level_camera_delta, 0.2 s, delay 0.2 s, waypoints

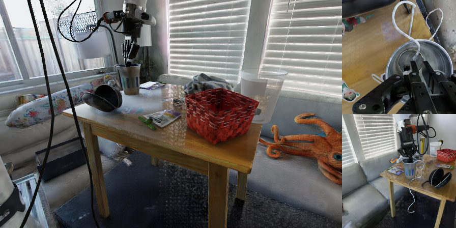R -183 101 768, -20 97 -16, -56 2 83, 14. Camera 226, -1 39 92, 100 2 0

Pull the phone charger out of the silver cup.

R490523494501504502501
